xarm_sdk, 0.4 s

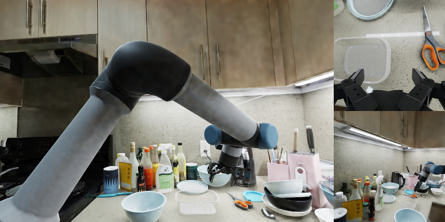R 721 -99 126, 19 36 -91, 52 -82 -22, 85. Camera -33 -301 395, 84 53 8, 54 -84 -4
arm.set_servo_cartesian([721.0, -99.3, 126.4, -166.7, -19.9, 27.7])
arm.set_gripper_position(849)

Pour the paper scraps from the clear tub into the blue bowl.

arm.set_servo_cartesian([720.3, -98.2, 124.0, -166.5, -19.8, 27.7])
arm.set_gripper_position(850)
